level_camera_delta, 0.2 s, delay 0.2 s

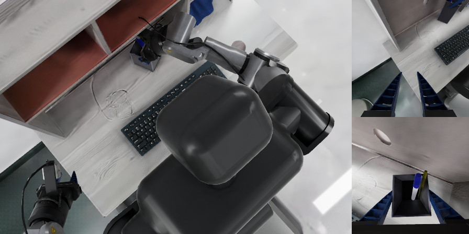R -113 1141 475, -46 86 21, 42 0 91, 80. L -344 1047 11, -7 79 61, 99 0 11, 38. Camera 1246, 0 98 19, 100 0 0

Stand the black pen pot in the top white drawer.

R500494499500500500459 L500500500500500500501
